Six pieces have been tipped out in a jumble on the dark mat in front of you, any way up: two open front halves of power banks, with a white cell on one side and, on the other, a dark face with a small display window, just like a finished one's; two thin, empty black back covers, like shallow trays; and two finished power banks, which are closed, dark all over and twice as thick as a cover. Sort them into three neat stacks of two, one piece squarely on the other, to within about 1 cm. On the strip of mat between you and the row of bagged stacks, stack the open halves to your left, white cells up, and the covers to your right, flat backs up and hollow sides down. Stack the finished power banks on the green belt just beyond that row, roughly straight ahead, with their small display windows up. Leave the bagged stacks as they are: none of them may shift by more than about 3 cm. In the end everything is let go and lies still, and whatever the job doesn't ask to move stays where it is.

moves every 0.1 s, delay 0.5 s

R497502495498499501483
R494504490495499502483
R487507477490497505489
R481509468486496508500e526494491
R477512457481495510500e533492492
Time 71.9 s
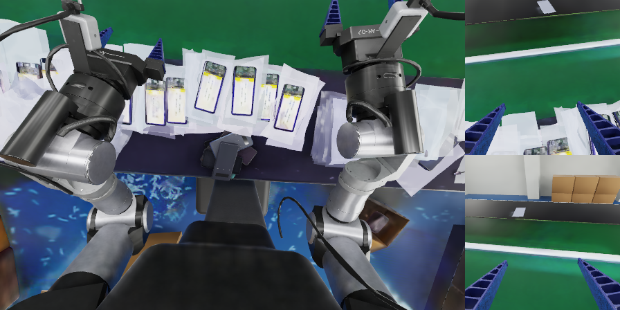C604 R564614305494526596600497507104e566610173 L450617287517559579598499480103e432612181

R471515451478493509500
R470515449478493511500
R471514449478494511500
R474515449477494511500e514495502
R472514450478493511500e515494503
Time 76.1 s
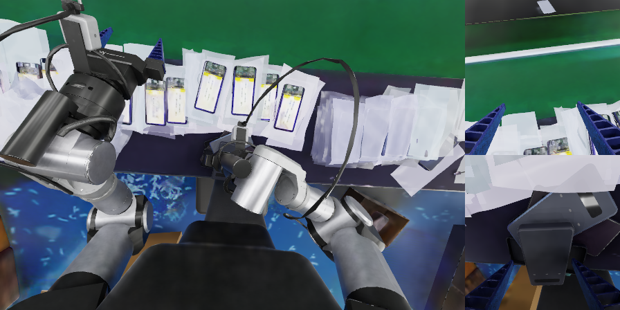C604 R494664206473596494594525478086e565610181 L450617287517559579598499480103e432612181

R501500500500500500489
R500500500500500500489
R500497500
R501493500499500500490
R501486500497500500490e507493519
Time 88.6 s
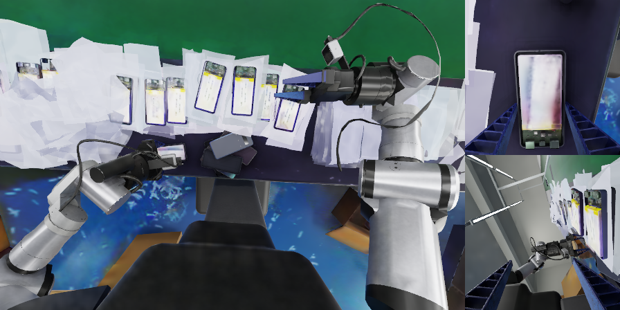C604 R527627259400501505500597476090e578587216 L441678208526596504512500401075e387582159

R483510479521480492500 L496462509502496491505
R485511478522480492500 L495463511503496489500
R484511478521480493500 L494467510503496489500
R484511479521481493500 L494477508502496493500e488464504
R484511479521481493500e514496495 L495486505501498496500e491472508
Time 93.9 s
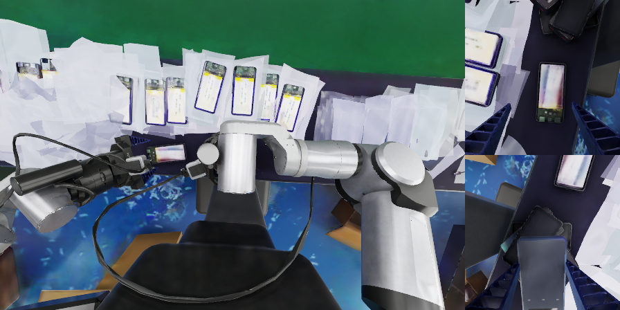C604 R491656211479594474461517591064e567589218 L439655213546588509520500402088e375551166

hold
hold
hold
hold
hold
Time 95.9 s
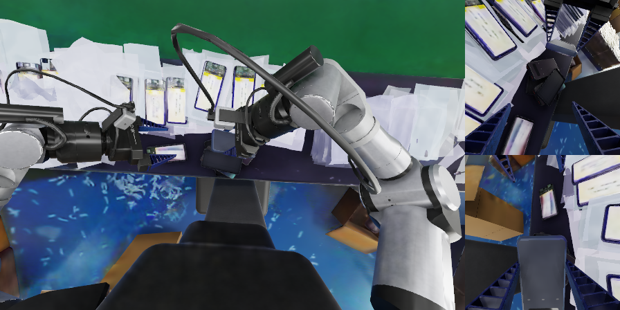C604 R494640225433563459500555584064e583590209 L461636227582557493538437432088e379569179

R507494528481523512490 L536490525480486481500
R507494528481523512490 L532491524482487483500
R508496527481522512490 L528493519483489485500
R507495528481522512490 L519495513488492490500
R507495528481522512490 L513498508493495494500
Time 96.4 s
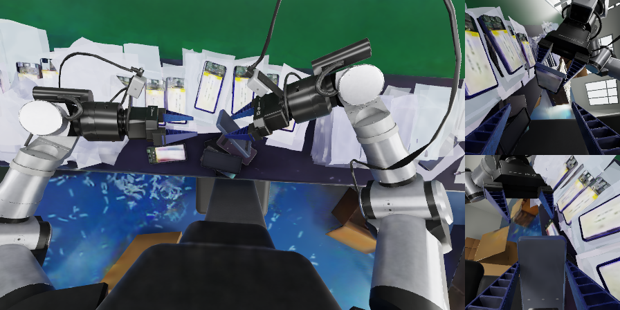C604 R496632237410534474514581557064e586594201 L479629239597526501525408470088e389586184

R507496524483520511490 L506498504497498497500
R507497521485518509490 L502499501
R504497514490512506490
R502497509494507505490
R500499504497503503490
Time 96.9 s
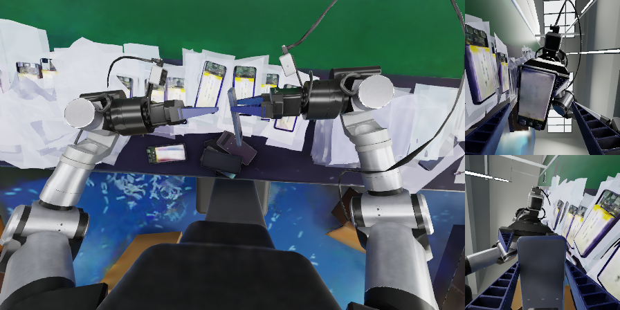C604 R500628252401509505510597521064e585599192 L493625249599503516504400499088e400597185

hold
hold
hold
L505501501
L508501502500500501500
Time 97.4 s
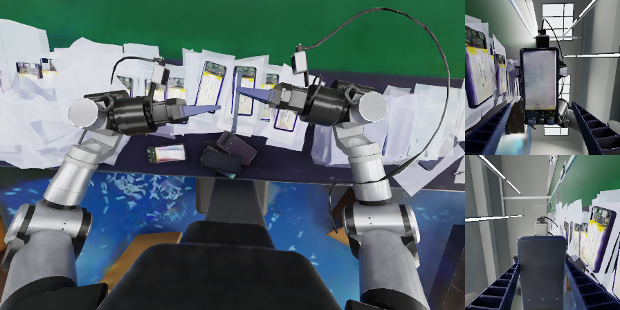C604 R502626260404500526500600501064e583602185 L494625250599502517502400501088e402598185

L515502503499501502500
L520502504499501502500
L521501504
L518501502
L512500501
L508500501
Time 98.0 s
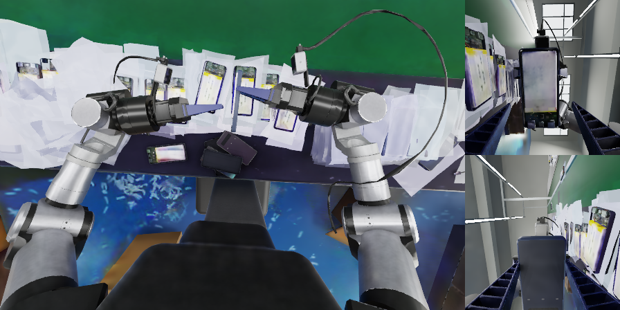C604 R502626260404500527500600500064e583603185 L496626250599503517503400502088e402599185

L504501500501500501464
L502501500501500501464
L501500499500500500477
L500500499500500500489
L500500499500500500489
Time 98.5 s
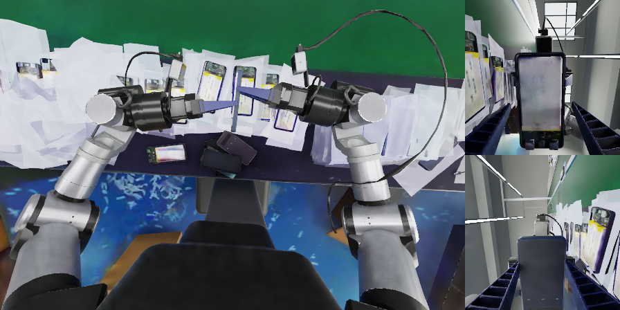C604 R502626260404500527500600500064e583603185 L504626252599504516504400503088e405600189

L500500499500500500489
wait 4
R501500500500500499527
R501500500500500499527
R500500500500500500519
hold
hold
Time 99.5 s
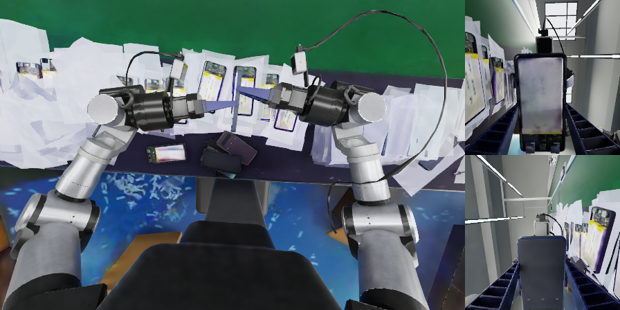C604 R502626260404500527500600500064e583603185 L504626252599505516504400502064e406600189

hold
hold
hold
hold
R504500498 L496499500
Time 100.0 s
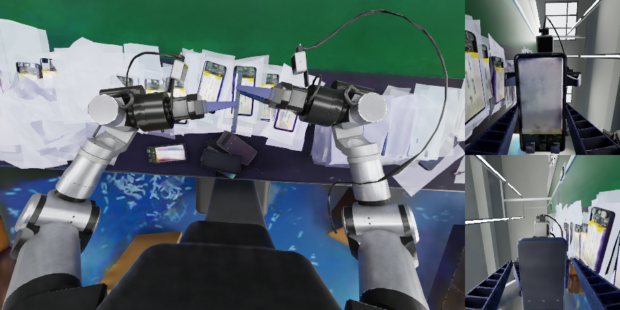C604 R502626260404500527500600500089e583603185 L505627252599505516504400502064e405600189

R508500497 L493499500
R519500496 L484502496502502502490
R527499495 L478505491504505505490
R540501494 L471510486509508510490
R547501492 L468513481513511513490
R554501493 L467515477516514515490
R555501493 L467517475517516517490
R550501495 L468517475517517518490
R543501497 L468517474518517518490
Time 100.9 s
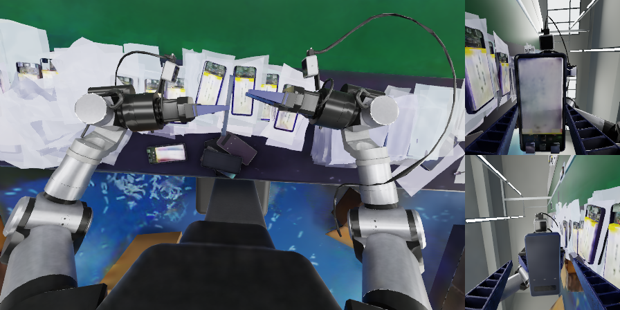C604 R510626257404500526500600500089e587601183 L497628249599509511510401496064e401597189

R529500499 L469517473518517517490e483481493
R519500500 L469519473517516517490e485481490
R509499500 L470520476517516517490
R504499502 L470522477518516517490
R500499502 L472524476518517517490
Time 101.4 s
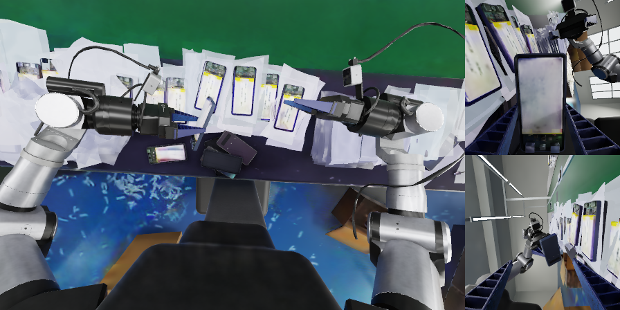C604 R535626253404500526500600500089e595596182 L480636237592538492533414462064e390586189

L473525475517517517490
L473525475517516517490
L473526475517516517490
L474525474516516517490
L475525474516516516490
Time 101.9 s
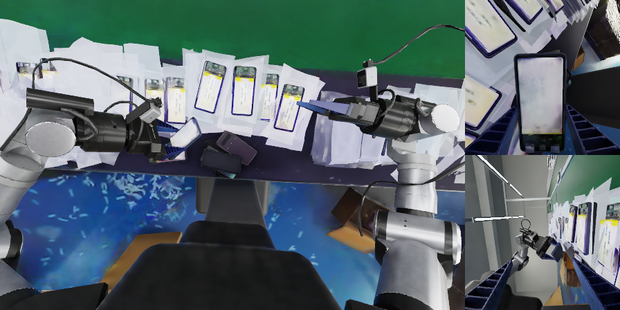C604 R542626252404500527500600500089e596594184 L464647225570570485539445426064e382574186

L480524477513514513490e501505477
L485523479510510510490e503511476
L492520487506506506490
L497518490502503503490
L499513497
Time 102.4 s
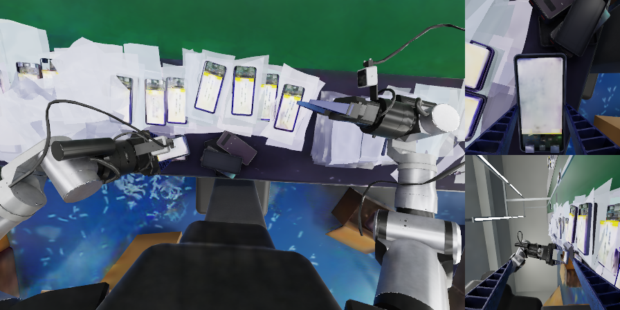C604 R542626253404500527500600500089e596594184 L448661214539592495525485404064e378567180

L499509497
L500504499
L500502500
hold
hold
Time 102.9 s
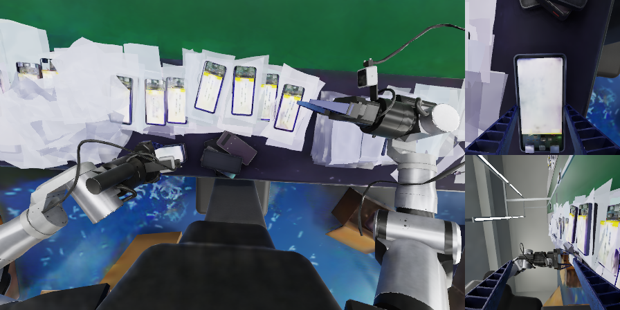C604 R542626253404500527500600500089e596594184 L442671208526596504512501401064e379571172

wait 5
L500502500
L500503500501500501490
L500504500
L501504498501499501490
L500503498
L500502497
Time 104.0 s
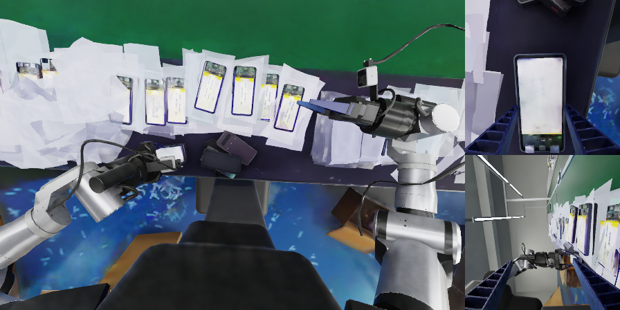C604 R542626253404500527500600500089e596594184 L442672208526596504512501401064e380572171

L499501498499500500521
L499501499499500500521
L499500500500500500515
hold
hold
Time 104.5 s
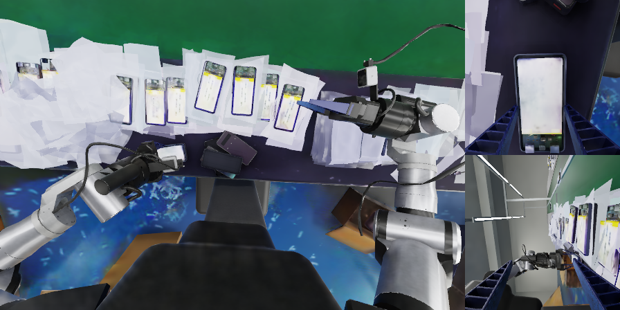C604 R542626253404500527500600500089e596594184 L442674208525597506512503401064e381574170

hold
hold
L500497500
L500494500
L504487502500501500500
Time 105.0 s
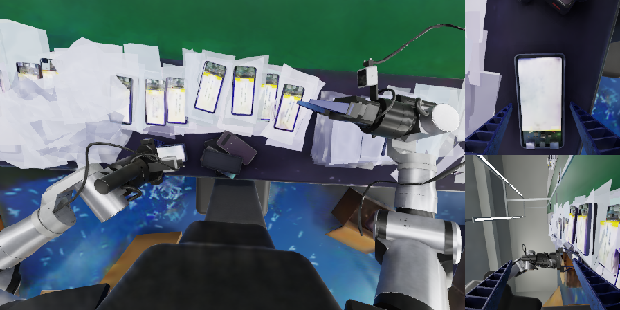C604 R542626253404500527500600500089e596594184 L442674208525597506512503401083e381573170

L509482502499502500500
L522477505499504498500
L531474505499506498500
L544475505498508497500
L552477503497510496500
L556482501497510496500
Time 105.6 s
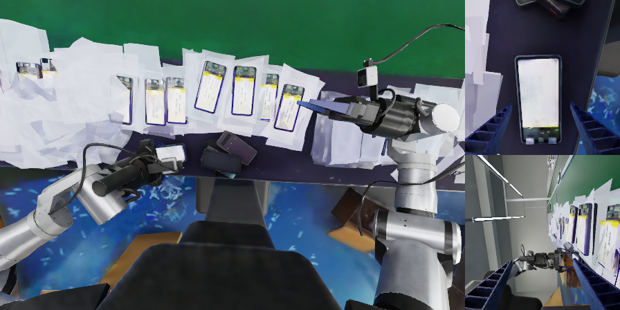C604 R542626253404500527500600500090e596594184 L443671207525597504512502401083e380573172

L556486498497510496500
L556494493496511496500
L555500491496511497500
L548503490497509498500
L540504491497507498500
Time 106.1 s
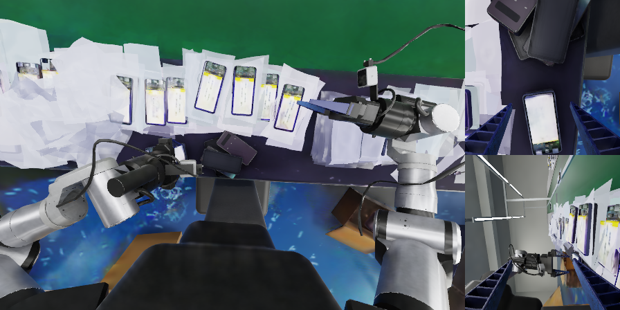C604 R542626253404500527500600500090e596594184 L462659208529596497499497400083e387583182

L526504494498505499500
L517502496499503500500
L508501498
L503501500e501498505
Le498497504
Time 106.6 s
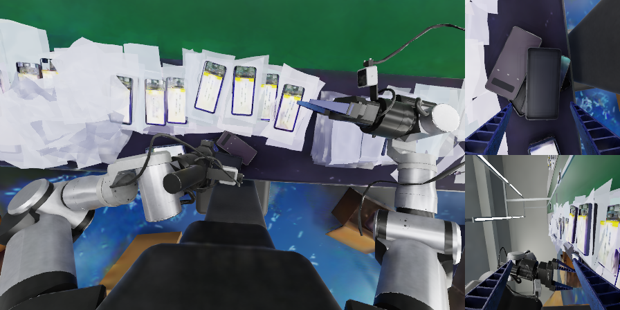C604 R542626253404500527500600500090e596594184 L489657204533593485482491402083e406598195

hold
hold
hold
L499506498502501500500
L499512497503501500500
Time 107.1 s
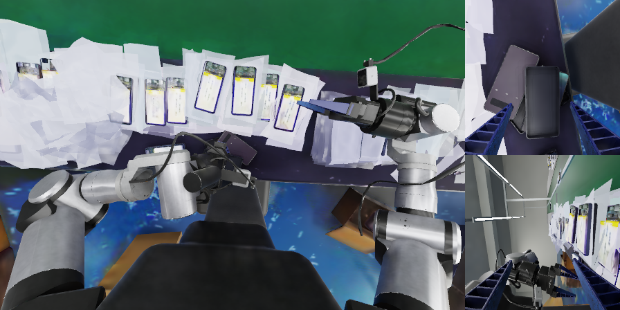C604 R542626253404500527500600500090e596594184 L495658203533593483479490403083e413601198

L498520494505500500500
L498526494507500501500
L498524492505501501500
L499519495503501500500
L500513498
L499509499502500500500
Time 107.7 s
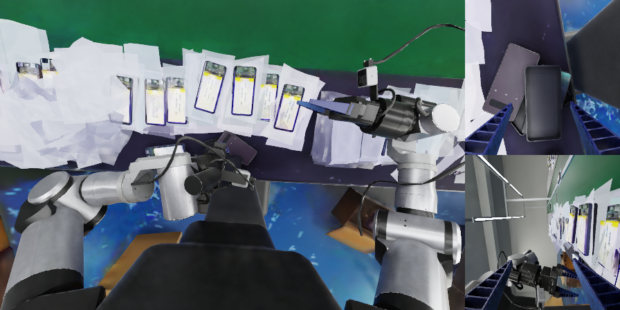C604 R542626253404500527500600500090e596594184 L495661203533593487478494403083e412601197

L499504500501500500469
L499502498500500500469
L500502502501500500480
L499502503501500501491
L499502503501500501491
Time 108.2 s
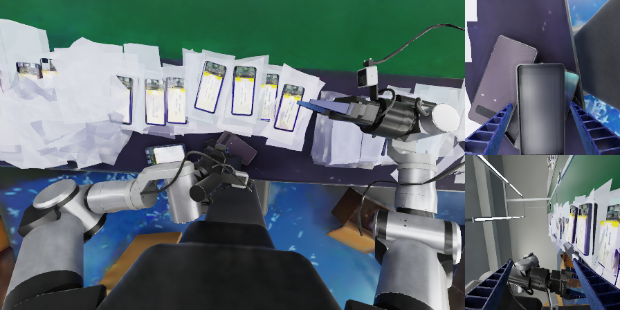C604 R542626253404500527500600500090e596594184 L495671202533594493478501403083e411603192

L499502504501499500491
L499498504
L499495504500499501490
L499487504498500501490
L502479504497500499490
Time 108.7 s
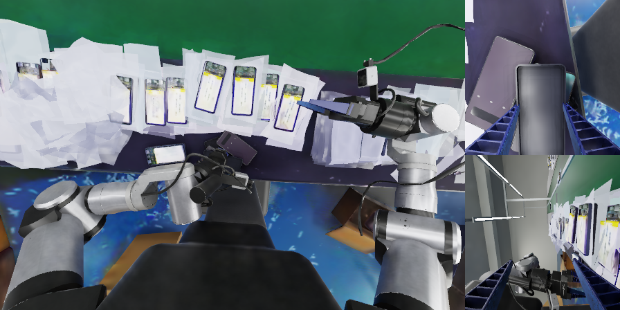C604 R542626253404500527500600500090e596594184 L495671200533594493477501403063e411603191

L503473508
L501471509500500500490
L502475508
L503481507
L501490504
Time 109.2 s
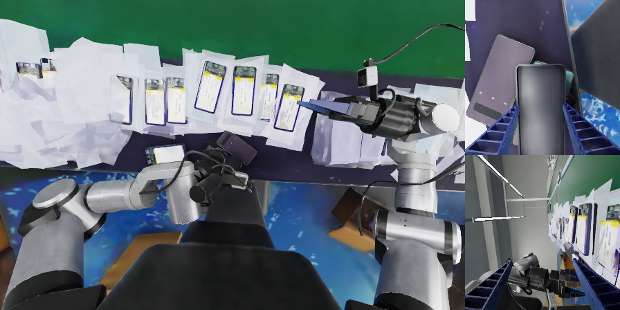C604 R542626253404500527500600500090e596594184 L494668201532594491478498403062e411602193

L501496503e499497507
Le499497505
hold
hold
hold
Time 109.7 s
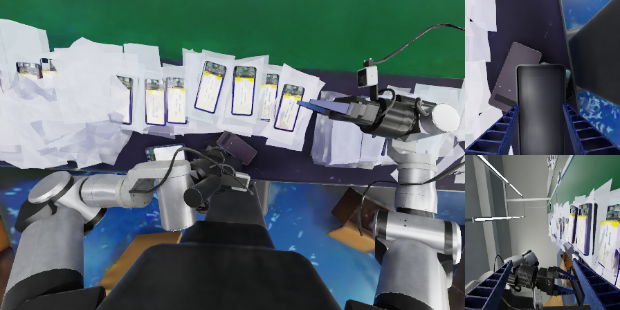C604 R542626253404500527500600500090e596594184 L495657204532594490478497403062e412601198

R495500499 L501498502498498498490
R490500498 L501496504496496497490
R477499494500501500500 L501491511491491494490
R467500492500502500500 L503486515488488491490
R455499488501502500500 L502483522485484490490
R449499487501503499500 L503481523482482488490
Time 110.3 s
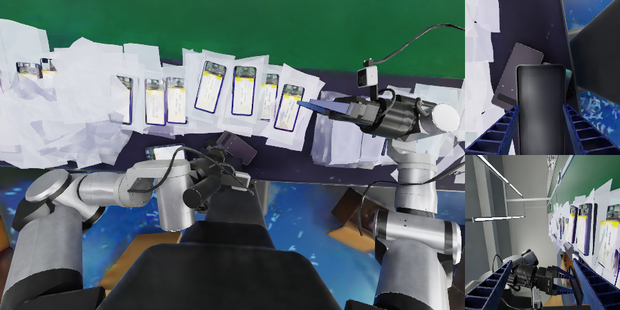C604 R542626253404500527500600500090e596594183 L495656204533594490478497402062e412600199

R452498486 L503480527482480487490
R459498488500501500500 L503480526482480487490
R472499493 L502480525482480487490
R481499493500501500500 L502481525481481487490
R492500497e495503493 L502482525481481488490
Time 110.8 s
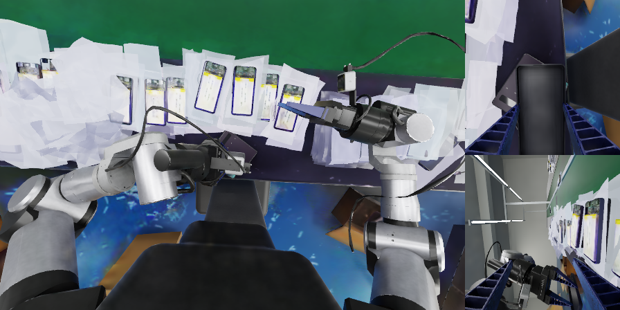C604 R527626251405501532501600501090e594598174 L497650209549584478494477403062e407598198

R496500496 L504482526481481487490
L504484526481481487490
L504487528481480487490
L504490529481480487490
L504492530481481487490
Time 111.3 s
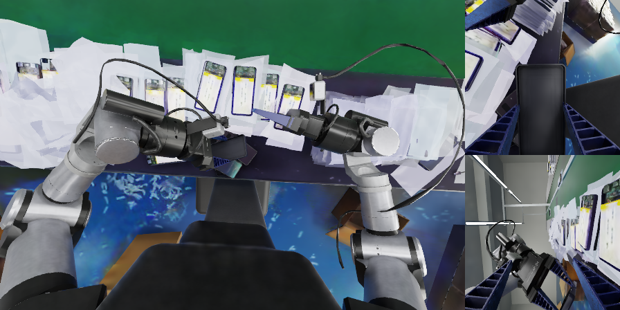C604 R512626248406501535502600501090e590601166 L499639220576560474516444418062e403597193

L504493531480481486490
L504493531480481486490
L504494531480481487490
L504493531481481487490
L503493527483483488490
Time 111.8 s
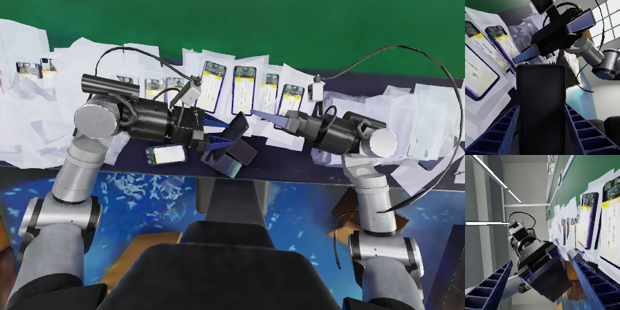C604 R511626247406501535502600501090e589602166 L501631234594532487521417449062e407601188

L502494523485486490490
L501496516490490493490
L501498510494494495490
L500499505497497498490
L500499503
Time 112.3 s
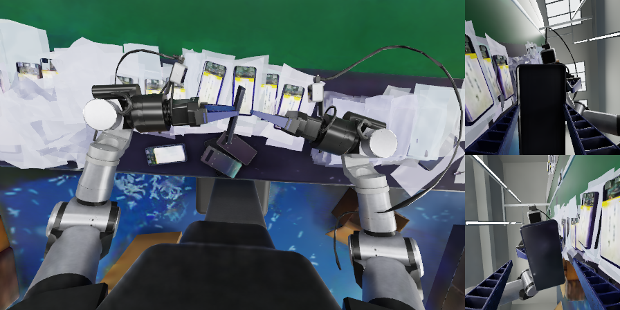C604 R511626247406501535502600501090e589602165 L504627249599508512509401487062e415606183

hold
hold
hold
R496499501
R493498502
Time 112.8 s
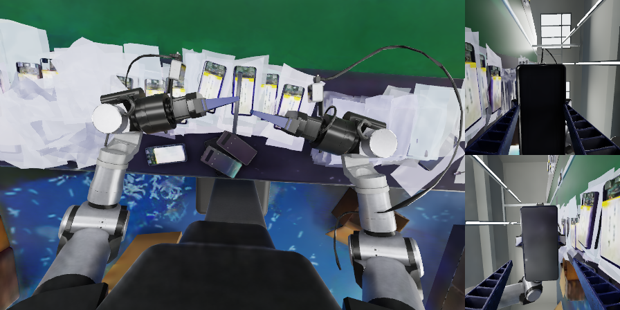C604 R511626247406501535502600501090e589602165 L505625254597501524501400501062e419608180

R486498505500501499500
R481497506
R480496505
R483498505
R488500504
R492500503
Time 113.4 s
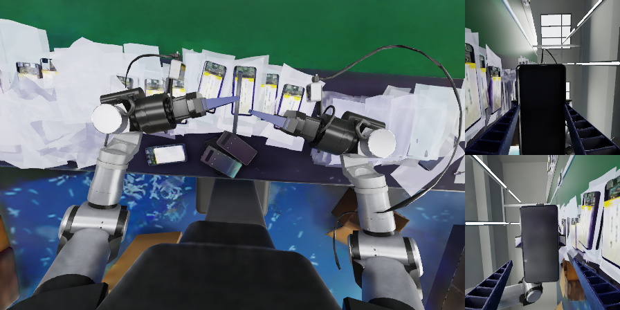C604 R510626247406502535502600500090e588602166 L505625255597501524501400501062e419608179

R496500502500500500463
R498501501500500500463
R499501501500500500476
R499500501500500500490
R499500501500500500491
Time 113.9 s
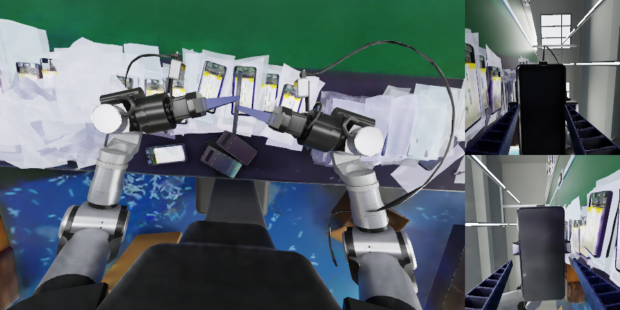C604 R502625250407502535503600501090e586603168 L505625255597501524501400501062e419608179

R499500501500500500491
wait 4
L500501499500500500529
L500501499500500500529
L500500500500500499520
hold
hold
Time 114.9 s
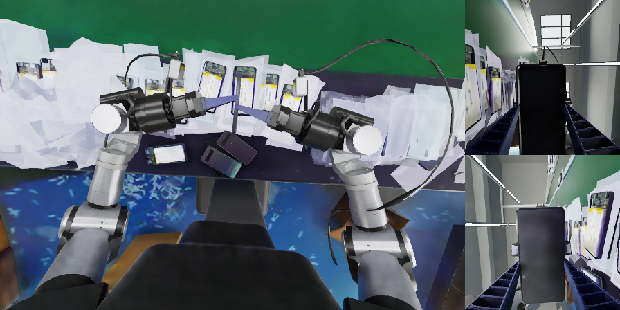C604 R502625250407502535503600501063e586604168 L504625255597501525501400501062e419608179

hold
hold
hold
hold
R504500498 L496500499
